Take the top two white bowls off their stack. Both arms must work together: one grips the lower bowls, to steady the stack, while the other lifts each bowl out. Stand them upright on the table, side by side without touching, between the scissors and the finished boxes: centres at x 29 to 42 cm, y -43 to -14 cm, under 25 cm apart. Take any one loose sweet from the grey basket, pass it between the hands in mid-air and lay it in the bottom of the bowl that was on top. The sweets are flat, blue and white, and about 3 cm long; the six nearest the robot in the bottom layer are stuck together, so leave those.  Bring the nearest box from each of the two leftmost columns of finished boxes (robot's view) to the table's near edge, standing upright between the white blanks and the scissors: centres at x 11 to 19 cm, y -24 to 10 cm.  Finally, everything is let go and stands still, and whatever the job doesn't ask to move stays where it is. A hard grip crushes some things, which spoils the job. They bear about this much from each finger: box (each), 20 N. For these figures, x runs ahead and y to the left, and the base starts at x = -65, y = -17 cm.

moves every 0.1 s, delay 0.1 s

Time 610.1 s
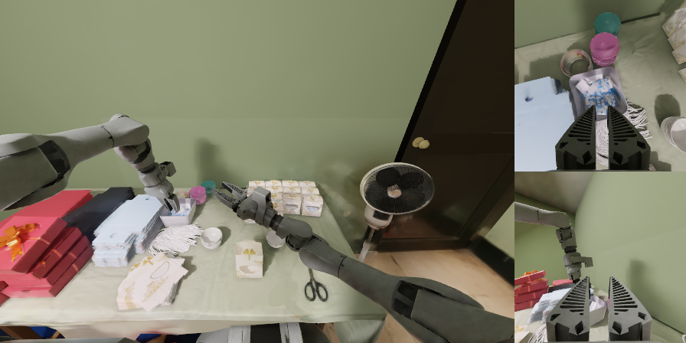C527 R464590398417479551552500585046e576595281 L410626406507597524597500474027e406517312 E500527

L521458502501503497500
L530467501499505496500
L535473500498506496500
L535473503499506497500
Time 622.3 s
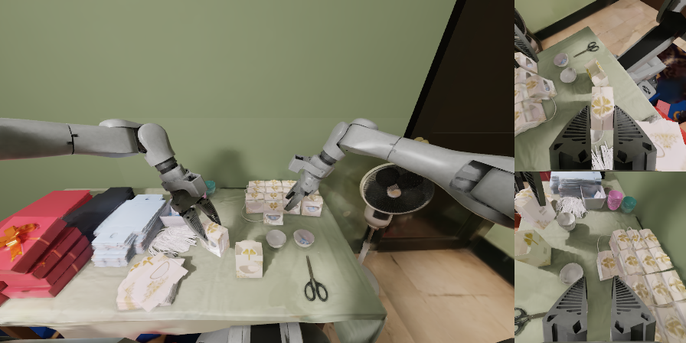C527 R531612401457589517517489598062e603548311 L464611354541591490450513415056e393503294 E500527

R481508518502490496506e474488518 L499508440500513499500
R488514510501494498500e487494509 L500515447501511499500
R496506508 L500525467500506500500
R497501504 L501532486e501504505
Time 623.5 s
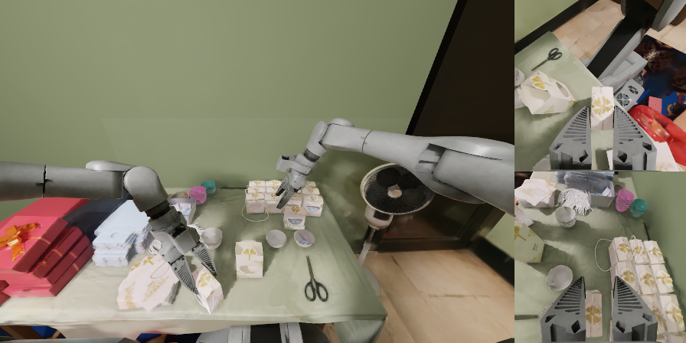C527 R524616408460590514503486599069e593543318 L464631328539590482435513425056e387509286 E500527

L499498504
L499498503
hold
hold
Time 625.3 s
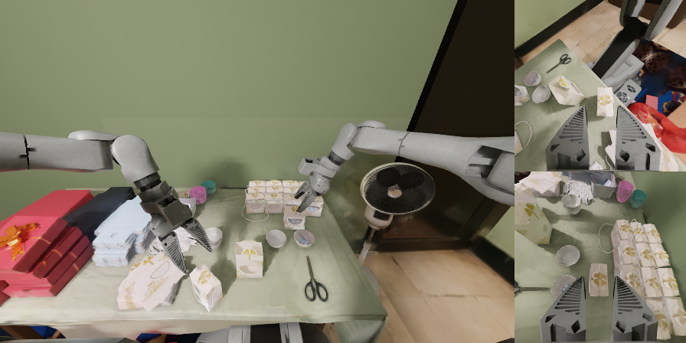C527 R545616402460590515504485599069e609540310 L459612334539590482435513425072e387500283 E500527

R505501498 L495495506e504490503
R501502499 L499495506
R501502499 L500498503
R501502499 L501499502
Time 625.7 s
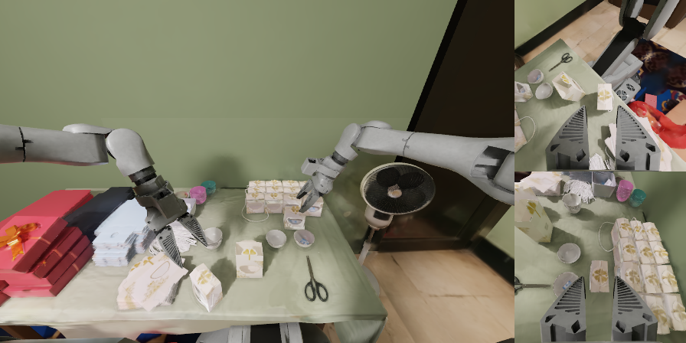C527 R546616402460590515504485599069e610540309 L456610335539590482435513425072e388498284 E500527

R501502499 L501499502
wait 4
R496512500499501500500
R492524500
R491530501499502500500
R492531502
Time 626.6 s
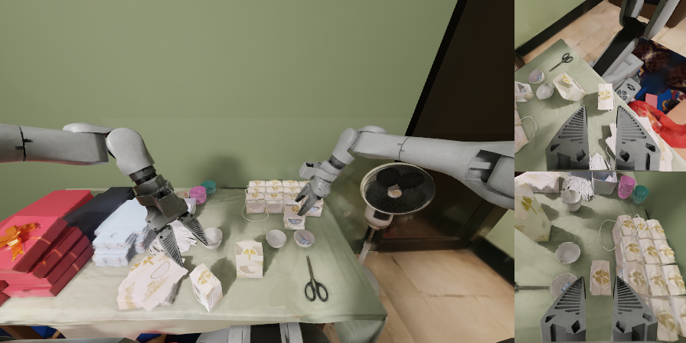C527 R545621402460590515505486599069e609542309 L456610336539591483435514425072e388498284 E500527

R495525503
R497519503
R499509503500501500495
R500504501500501500495
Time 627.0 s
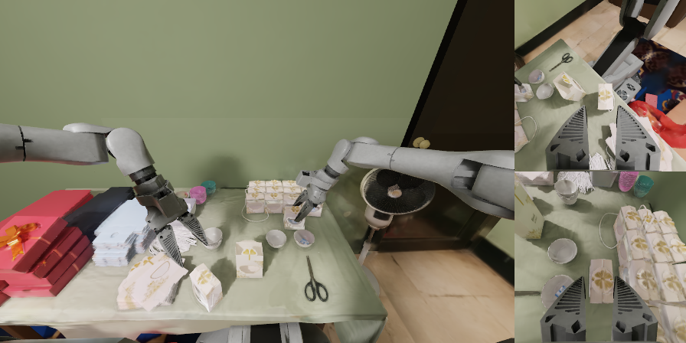C527 R543630403460590515506486599068e606546310 L456610336539591483435514425072e388498284 E500527

R500502501500501500495
R500502501500501500495
R500501501500500500495
R500501500500500500495
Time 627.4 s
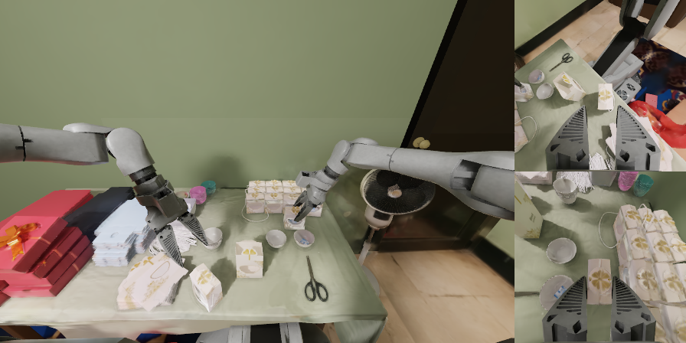C527 R543630403460591515506486599060e606546310 L456610336539591483435514425072e388498284 E500527

R500501500500500500495
hold
hold
hold
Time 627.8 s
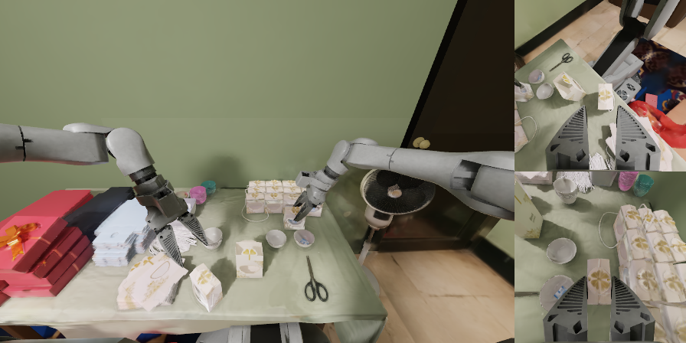C527 R543630403460590515506486599057e606546310 L456610336539591483435514425072e388498284 E500527

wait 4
R500491500500500500495
R500482500500500500509
R500465498
R499453497
R494455479501496501500
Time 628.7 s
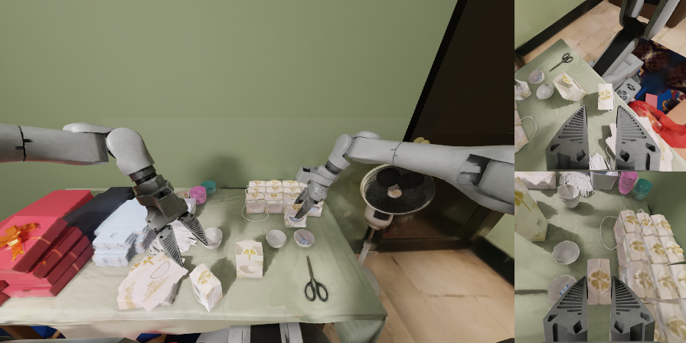C527 R544623401461591515506487599057e609543309 L456610336539591483435514425072e388498284 E500527

R490464460501492501500
R487480444500489501500
R486491436500487500500
R485498432500486500500
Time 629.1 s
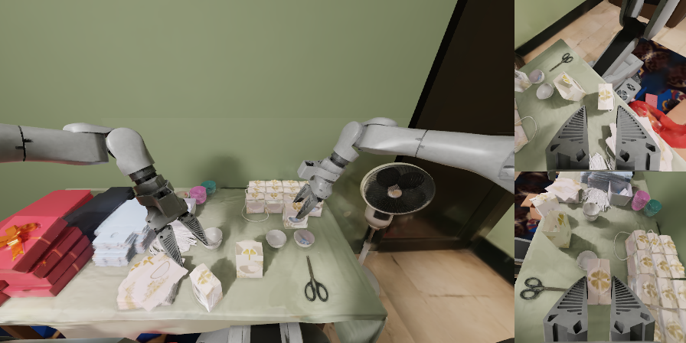C527 R538612383458590510494486599057e617538302 L456610336539591483435514425072e388498284 E500527

R486501431500486500500
R484503432500487500500
R481506432500487500500
R479509435500488500500
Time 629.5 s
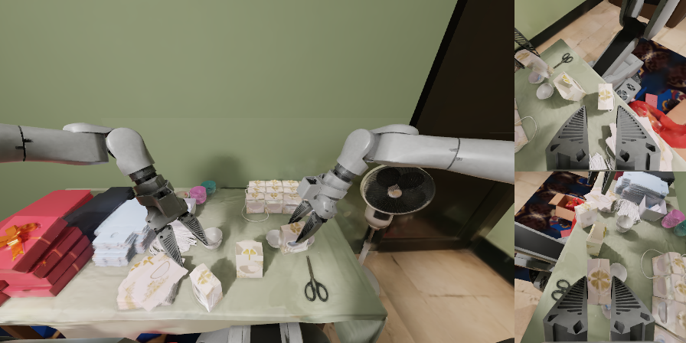C527 R531612355457590502474486596057e625538292 L456610336539591483435514425072e388498284 E500527

R477512436500488500500
R481521450500491500500
R486529463500494500500
R493531480499497500500
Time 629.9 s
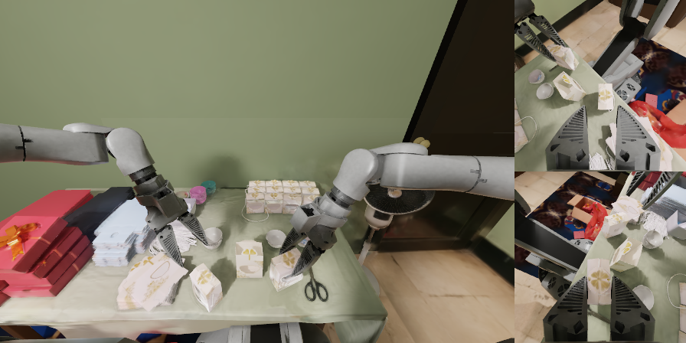C527 R523619332457590496461485591057e628540286 L456610336539591483435514425072e388498284 E500527

R498530491
R499520498
R499511499
R499504501
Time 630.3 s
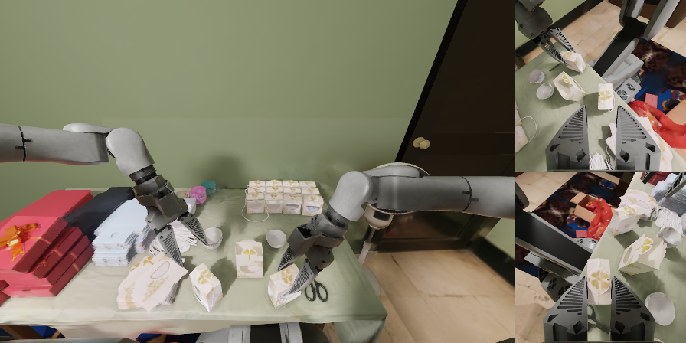C527 R522629328457590494459487590057e628543285 L456610336539590483435514425072e388498284 E500527

hold
hold
hold
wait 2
R500500500501500500518
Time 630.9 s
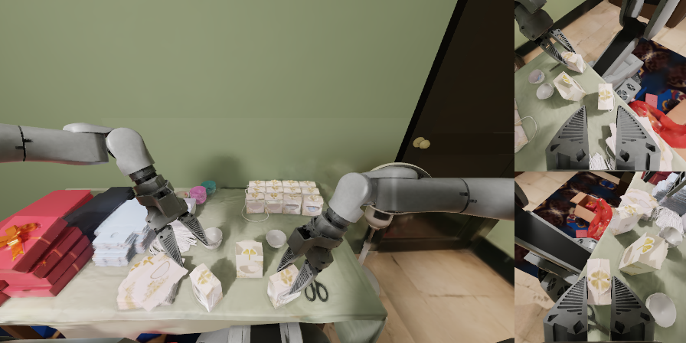C527 R522630328457590494459486590057e628544285 L456610336539590483435514425072e388498284 E500527

R500500500500500500518
R500501499500500500511
hold
hold
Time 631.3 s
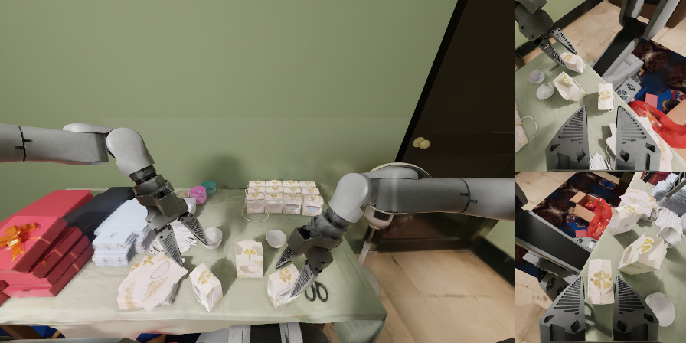C527 R522630329457590495459486590073e628544285 L456610336539590483435514425072e388498284 E500527

hold
hold
R500487502
R500474505
R506460513
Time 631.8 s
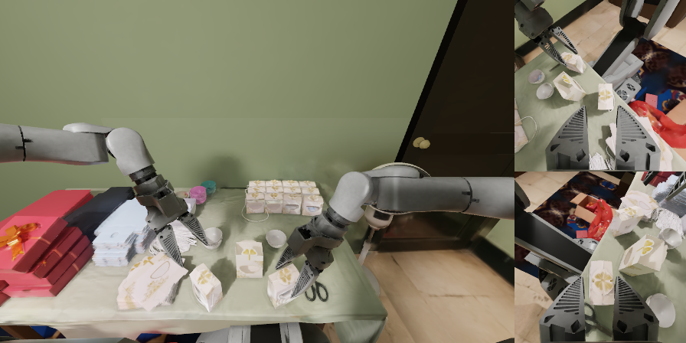C527 R521627328457590494459486590074e628543285 L456610336539590483435514425072e388498284 E500527

R512454516
R517462519
R520473520
R513485513
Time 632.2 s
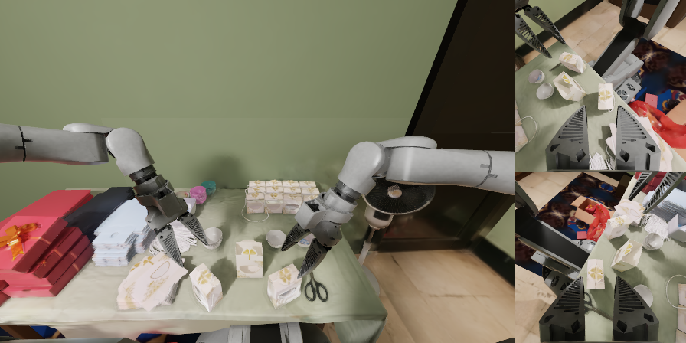C527 R527613333457590494459486590074e629537285 L456610336539590483435514425072e388498284 E500527

R504493506
R500497501
R499497501
R499497501
R499498501
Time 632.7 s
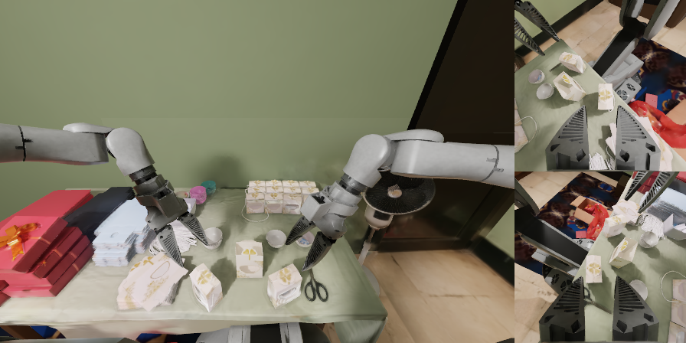C527 R529610335457590495459486590074e630536284 L456610336539590483435514425072e388498284 E500527

hold
hold
hold
hold
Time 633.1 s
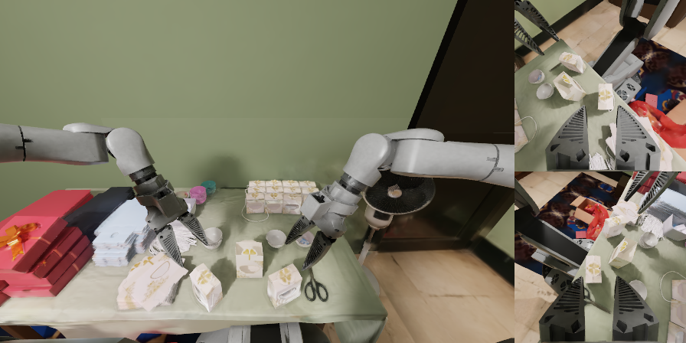C527 R529610335457590495459486590074e630536284 L456610336539590483435514425072e388498284 E500527

hold
hold
hold
hold
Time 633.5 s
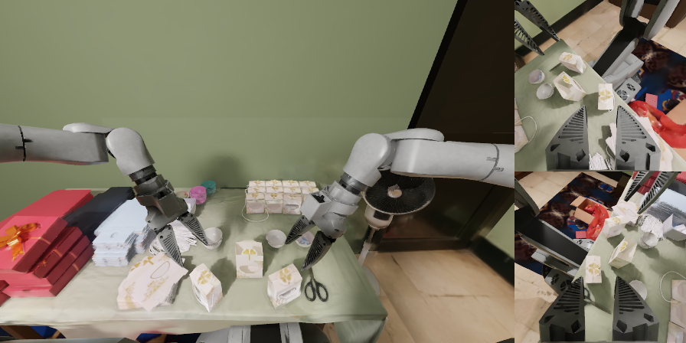C527 R529610335457590495459486590074e630536284 L456610336539590483435514425072e388498284 E500527

hold
hold
hold
hold
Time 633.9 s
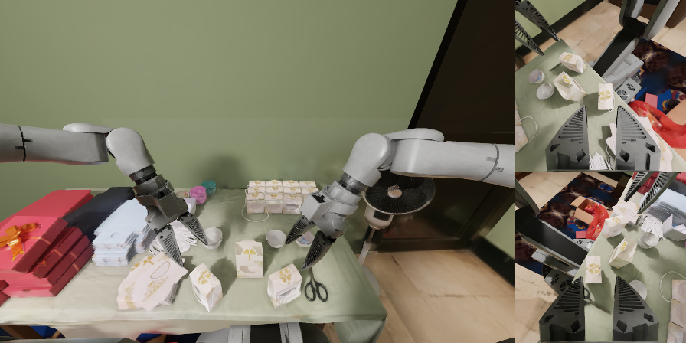C527 R529610335457590495459486590074e630536284 L456610336539590483435514425072e388498284 E500527

done
